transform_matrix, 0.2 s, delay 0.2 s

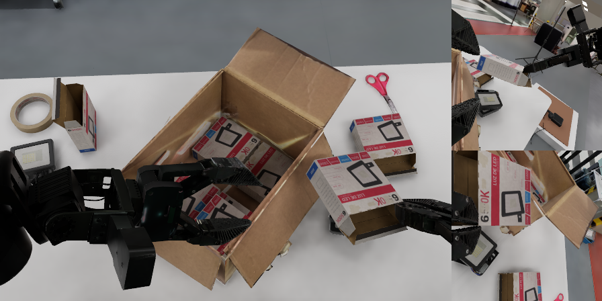R 358 -311 219, 62 36 -70, 19 -93 -30, 3. L 374 -83 276, 4 -92 -39, -56 30 -77, 61. Camera 156 -13 838, 48 -7 -88, -14 -99 0
right matrix: 0.761 0.194 0.619 0.358 -0.053 -0.932 0.357 -0.311 0.646 -0.305 -0.699 0.219; gripper: 0.003
left matrix: -0.826 -0.563 0.038 0.374 -0.250 0.305 -0.919 -0.083 0.506 -0.768 -0.392 0.276; gripper: 0.061

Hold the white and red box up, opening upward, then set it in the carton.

right matrix: 0.778 0.270 0.568 0.327 -0.024 -0.889 0.457 -0.269 0.628 -0.369 -0.685 0.237; gripper: 0.000
left matrix: -0.941 -0.328 -0.080 0.363 -0.036 0.335 -0.942 -0.089 0.336 -0.883 -0.327 0.279; gripper: 0.062
